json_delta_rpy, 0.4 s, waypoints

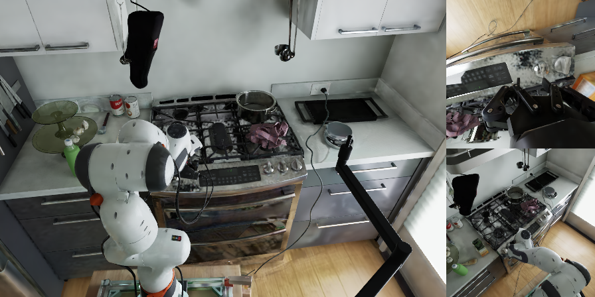R 476 -60 85, 37 3 -93, 14 99 9, 61. Camera -508 -210 1044, 76 -2 -65, -2 -100 0

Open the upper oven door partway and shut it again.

{"arm": {"position": {"x": 10.3, "y": -173.0, "z": -1.7}, "rotation": {"roll": 8.0, "pitch": 4.3, "yaw": -22.0}, "grip": 0.68}}
